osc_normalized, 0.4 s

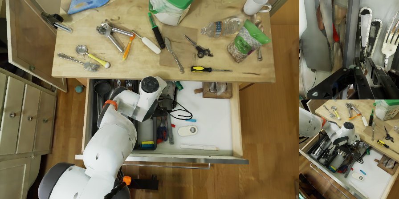R 609 -191 61, 0 0 -100, -14 99 0, 19. Camera 412 -212 1127, 19 2 -98, 10 -100 0

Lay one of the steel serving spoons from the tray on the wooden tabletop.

[0.001, -0.001, 0.015, 0.005, -0.008, -0.005, 1.00]
